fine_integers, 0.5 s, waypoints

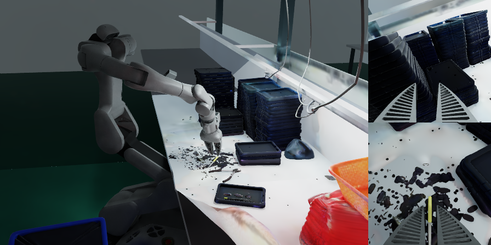R 552 23 44, 3 45 -89, 100 -6 1, 22. L 309 407 223, 82 44 -36, 34 -89 -31, 41. Camera 1001 -1668 841, -32 88 -34, 94 34 0
55168,2279,4445,-20283,-19100,-4898,2167,30890,40742,22291,-22669,-1771,-14286,4114

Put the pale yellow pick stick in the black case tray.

55197,3145,2209,-20327,-18995,-4844,2164,30880,40758,22282,-22668,-1774,-14283,4200
